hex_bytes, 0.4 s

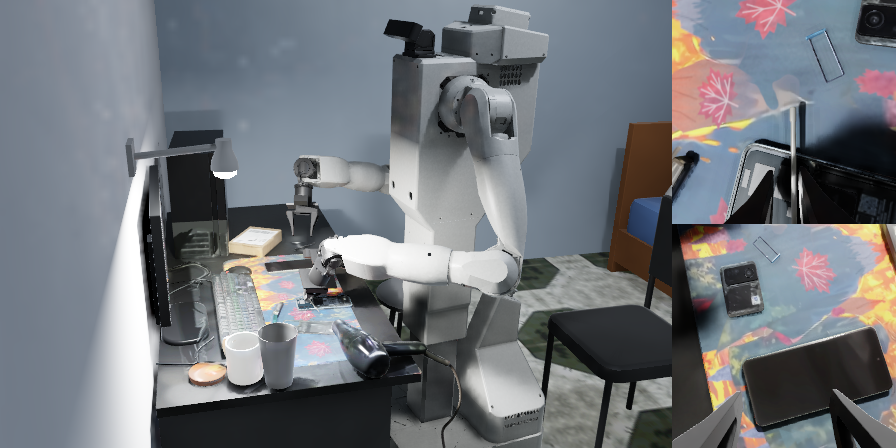R -109 755 1990, -2 87 -50, -100 0 4, 55. L -80 855 1732, -34 83 44, 91 17 38, 16. Camera 879, 0 34 94, 100 0 0

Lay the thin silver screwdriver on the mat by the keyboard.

80080080080080080060A7F88098098107FA7FBDF9
